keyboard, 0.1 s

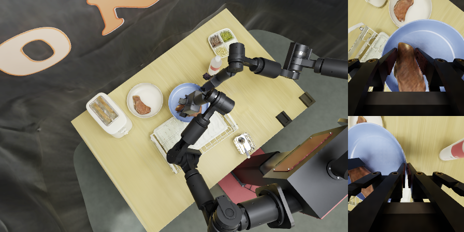R 131 1293 421, -28 96 7, 72 16 68, 4. L 18 1292 317, -31 95 9, 29 1 96, 44. Camera 1475, -1 98 21, 100 1 0

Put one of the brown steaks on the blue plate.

R> x4 L> f3 x42
